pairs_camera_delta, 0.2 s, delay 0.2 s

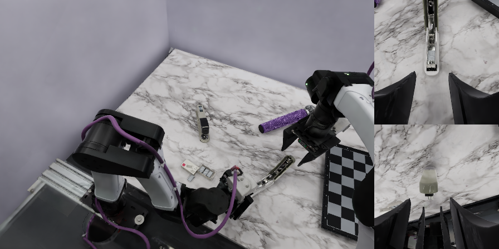R 308 85 688, 1 63 77, 51 66 -55, 56. L 166 196 691, 84 -24 49, 50 69 -53, 48. Camera 726, -1 -61 -79

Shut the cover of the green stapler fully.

L: position x=+0 y=+7 z=+13 rotation rx=+1.1 ry=+0.4 rz=-0.9 grip=+1
